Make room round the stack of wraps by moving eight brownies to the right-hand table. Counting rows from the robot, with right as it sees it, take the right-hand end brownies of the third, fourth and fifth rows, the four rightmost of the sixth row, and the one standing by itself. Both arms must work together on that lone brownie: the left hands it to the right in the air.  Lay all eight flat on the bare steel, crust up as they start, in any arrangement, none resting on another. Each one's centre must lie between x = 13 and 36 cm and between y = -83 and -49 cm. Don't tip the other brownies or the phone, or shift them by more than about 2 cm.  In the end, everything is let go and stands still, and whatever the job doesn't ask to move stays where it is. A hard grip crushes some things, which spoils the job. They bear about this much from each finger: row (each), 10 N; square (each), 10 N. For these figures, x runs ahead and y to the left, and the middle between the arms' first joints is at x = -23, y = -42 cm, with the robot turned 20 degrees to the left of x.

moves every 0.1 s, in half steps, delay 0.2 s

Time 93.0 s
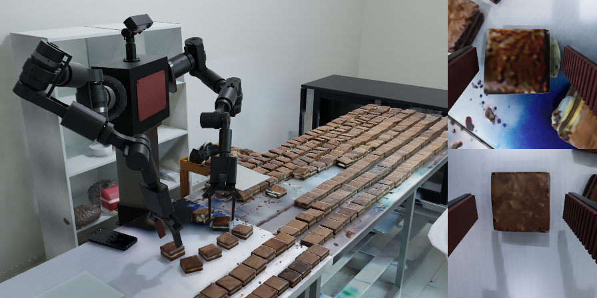C520 R456700580518597519571500430073e378564542 L495704622495585448400500509073e508613749

L500474500e508470497
L500472500e508466497
L504468499
L503478501
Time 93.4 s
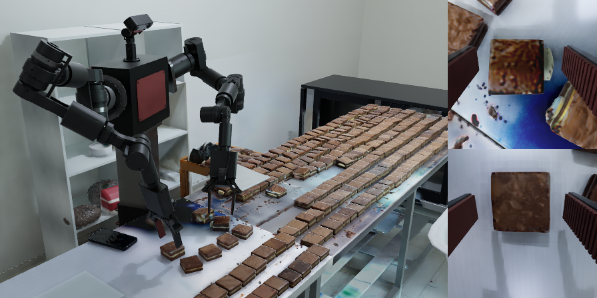C520 R456700580518597519571500430073e378564542 L495698622495585448400499509073e510609749

L500492500
L502498499
hold
hold
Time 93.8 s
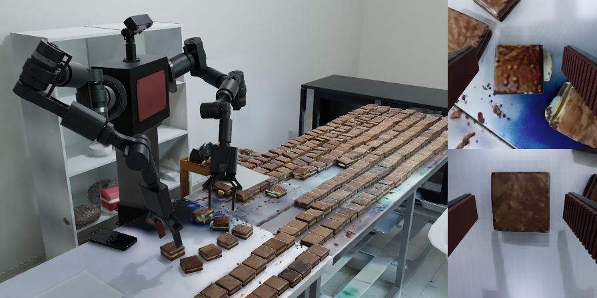C520 R456700580518597519571500430073e378564542 L496695622495585448400500509073e511606749

L503500503e500498500
L512500509502496499500e505496502
L523500515503492497500e511492507
L534500524503490497500e519488512
L546502532504486499500e528486519
L557502541503482497500e534482524
L565502549505478496500e538480529
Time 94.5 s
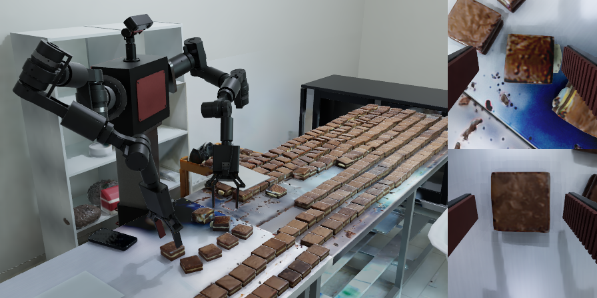C520 R456700580518597519571500430073e378564542 L502695627499586450400500500073e515604751

L570502557505476496500e539478531
L573504565505476496500e543476537
L577506572505474496500e545474541
L578506580503470497500e544472546
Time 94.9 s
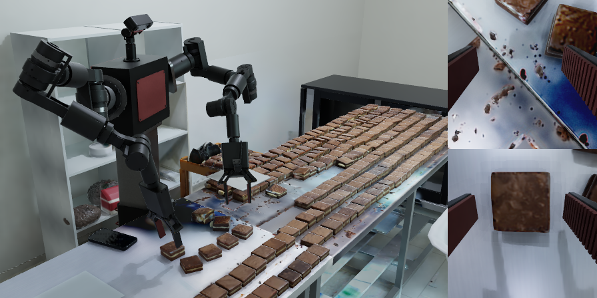C520 R456700580518597519571500430073e378564542 L515696638510588454402502482073e523600758

L576506585502470495500e544472550
L574506592502470495500e543472553
L569506594501470497500e541472555
L562506594500470500500e537472555
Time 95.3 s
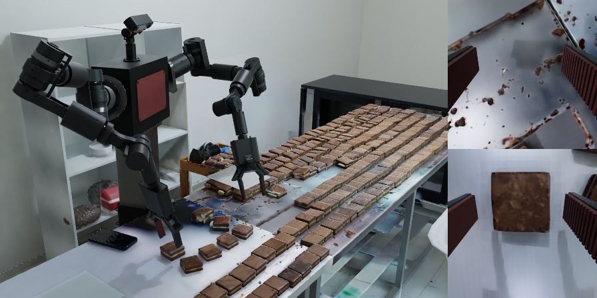C520 R456700580518597519571500430073e378564542 L528697653520589458407503462073e531595766

L556506595500470500500e533474556
L548506591498472501500e530476553
L540506587498474501500e526478552
L532504582498478501500e522480547
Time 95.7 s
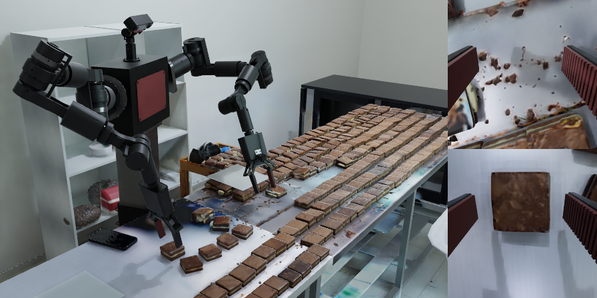C520 R456700580518597519571500430073e378564542 L540699672529589464419503442073e538590777

L526502571498480501500e518482543
L521504563498482501500e514486538
L515502552498484501500e512488532
L509502537499490503500e508492523
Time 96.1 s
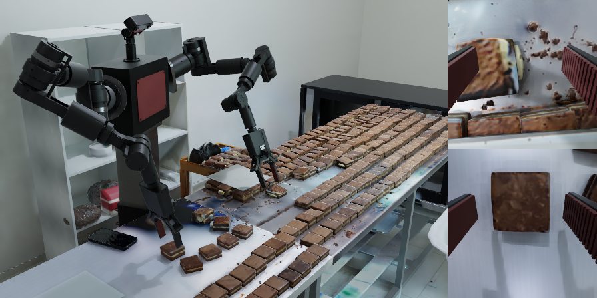C520 R456700580518597519571500430073e378564542 L546700688534588467430500429073e542586786

L505500519499494503500e505494515
L503500508e502498506
hold
hold
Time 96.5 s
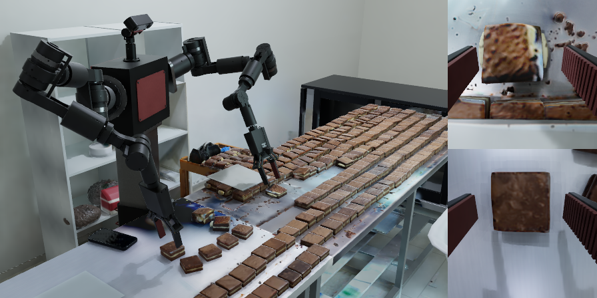C520 R456700580518597519571500430073e378564542 L548700695535588469435499424073e544584790

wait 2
L504510505500500500507
L507522508500502500507
L507524508499502498506
L505524509
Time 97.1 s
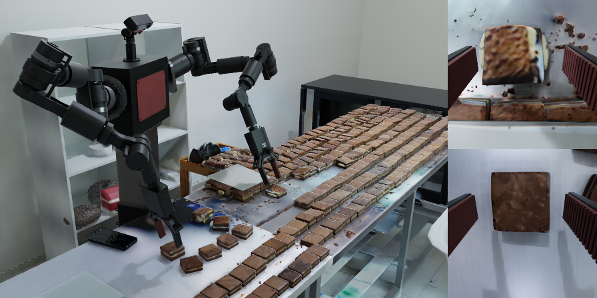C520 R456700580518597519571500430073e378564542 L549701695535588468435499424077e544585790

L502524506
L501528502
L500530500
L498530501
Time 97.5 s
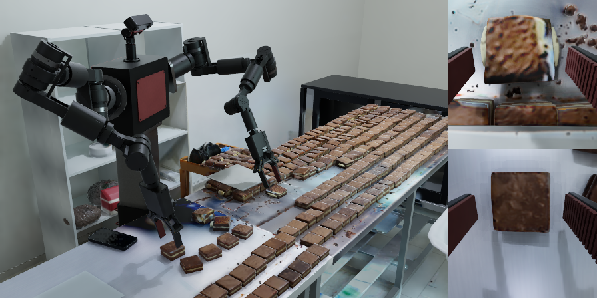C520 R456700580518597519571500430073e378564542 L550706696536588468435499424078e545588791

L498524501e501526502
L498512501501500502495e501518504
L499506503501500502495
L500498500500500500495
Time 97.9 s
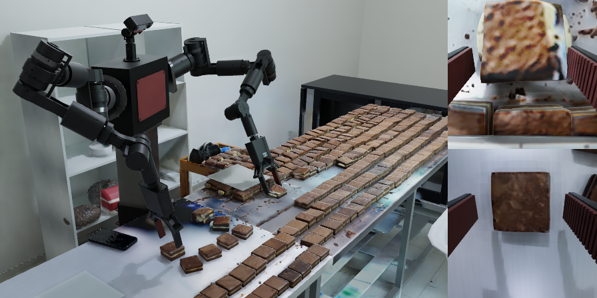C520 R456700580518597519571500430073e378564542 L550712697536588469435500424078e545592791

L500500500500500500495
L500500500500500500495
L500500500500500500495
L500500500500500500495
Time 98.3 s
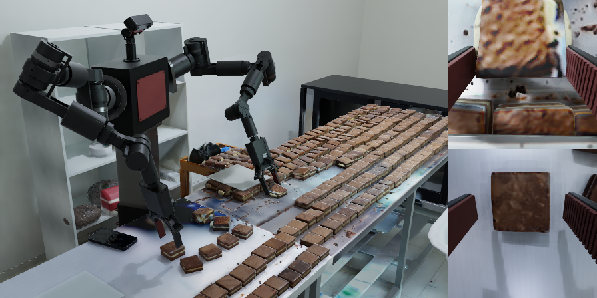C520 R456700580518597519571500430073e378564542 L550712697535588469435499424070e545593791

L500500500500500500495
L500500500500500500495
L500500500500500500495
L500500500500500500495
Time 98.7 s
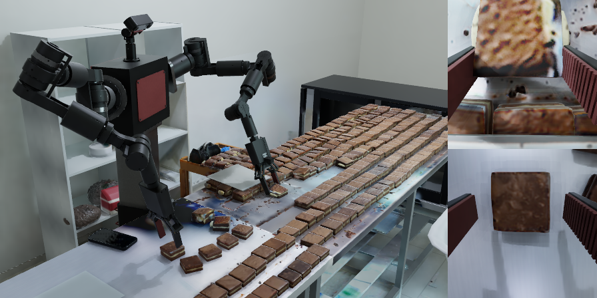C520 R456700580518597519571500430073e378564542 L550712698535588469435500424067e545593791

L500500500500500500495
L500488500500500500509
L500476500
L501470497
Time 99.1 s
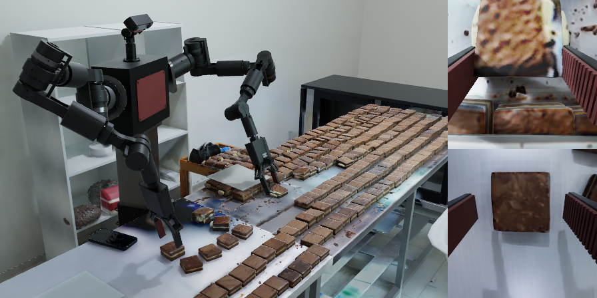C520 R456700580518597519571500430073e378564542 L550712697535588469435500424066e545592791

L501470497
L500470500
L500470500
L502468499
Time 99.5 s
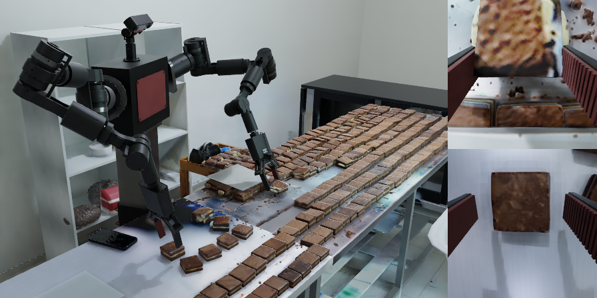C520 R456700580518597519571500430073e378564542 L550707697535588469435499424066e545589792

L501472497
L501484497e502504506
L502496499e502510506
hold
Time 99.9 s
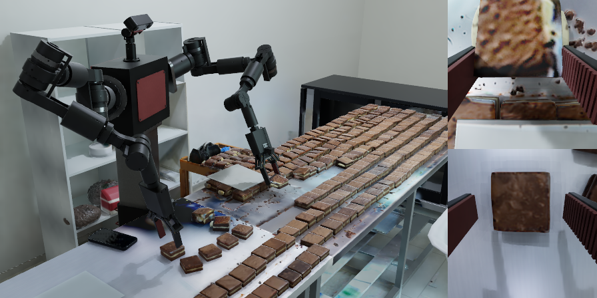C520 R456700580518597519571500430073e378564542 L550701697535588469435499424066e545586793

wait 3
L500500500e499500498
L499498496502504499500e499502498
L497498491504508499500e499506496
L495498485504512499500e499508496
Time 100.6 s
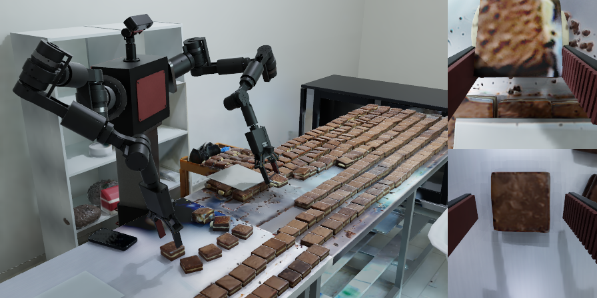C520 R456700580518597519571500430073e378564542 L550700697535588469434500425066e545587793

L492498479504514501500e499510496
L492496477504516501500e499514496
L489494474504520501500e499516496
L487496471504522501500e498518494
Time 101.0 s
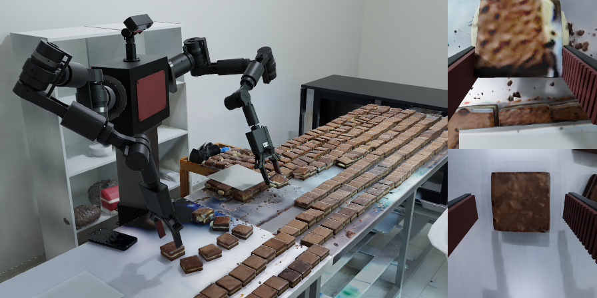C520 R456700580518597519571500430073e378564542 L550699693533589468427503432066e545589792

L486496469504524501500e497518492
L482494468505526502500e497520492
L481494466505528502500e497524492
L479494465503528503500e497526492
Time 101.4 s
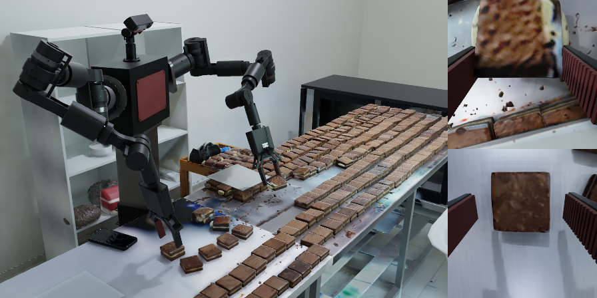C520 R456700580518597519571500430073e378564542 L547698688528590467416507447066e545592791

L479494465503528503500e495526493
L477494466501530504500e495526493
L476494468501530504500e496526495
L476494468499530504500e495526493
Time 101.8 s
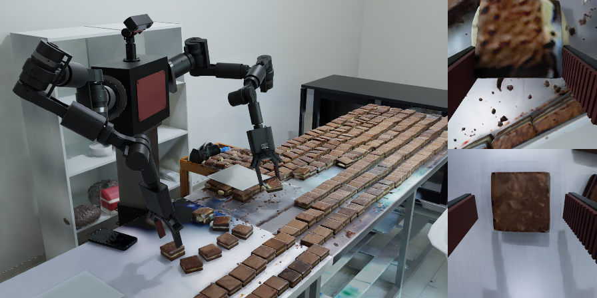C520 R456700580518597519571500430073e378564542 L544697681519591464405508468066e544598790

L474494469498530507500e495526493
L477494472498528507500e494526496
L477494472496526506500e493526494
L476494475496526506500e494526496
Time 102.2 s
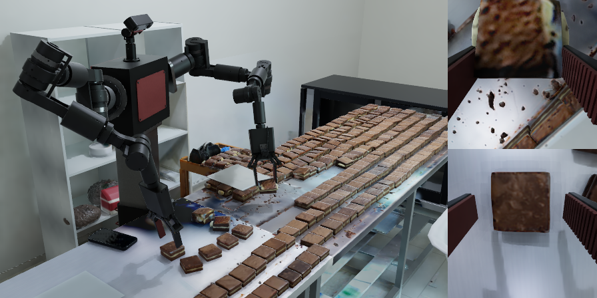C520 R456700580518597519571500430073e378564542 L539695674508592461400506492066e543603789

L477494479496524506500e494526496
L477494479494522507500e495522498
L480496482493520505500e495520498
L484496485495516504500e495518498
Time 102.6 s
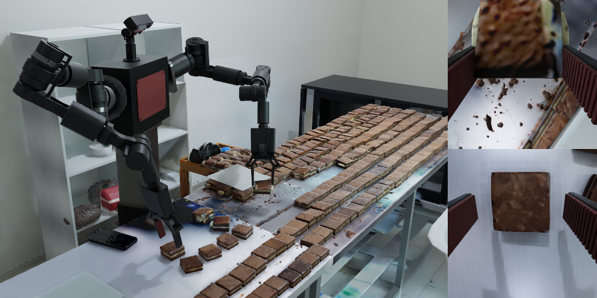C520 R456700580518597519571500430073e378564542 L535694669497591458401503513066e542608788

L486496486495514504500e495516498
L487496488495512504500e497512499
L491498493497508503500e498508501
L494498496e498506501
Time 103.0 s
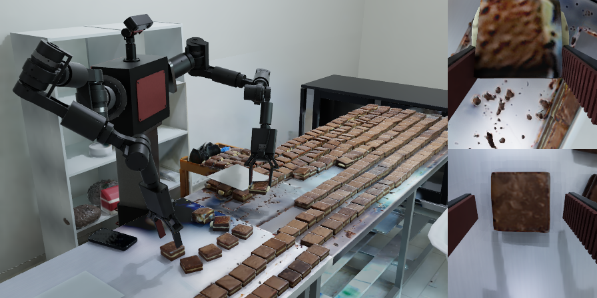C520 R456700580518597519571500430073e378564542 L532693667490589455403502525066e541611787

L497498497e500502500
hold
hold
hold
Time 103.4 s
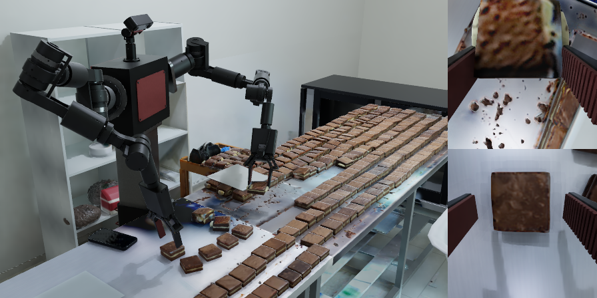C520 R456700580518597519571500430073e379564542 L531693666488588455404501527066e541612787

hold
R508498497497498499500e506498500
R527494492496494499500e525496497
R551488488493488498500e550494497
R579482490490484497500e571492497
R605478502488480496500e596496499
R622476526490478495500e611506502
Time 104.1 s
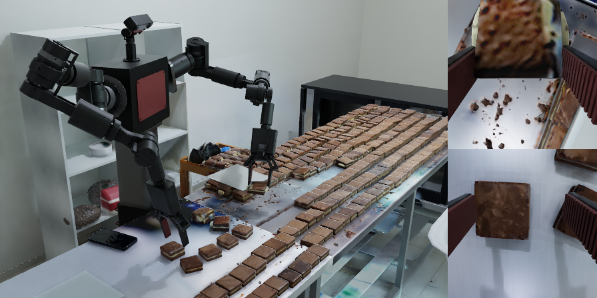C520 R464698578519597516575496434073e385564542 L531693666488588455404500527066e541612787

R635476555494474496500e626516507
R642478586500474494500e633528515
R639482619504474494500e634542523
R626486648511476494500e631558533
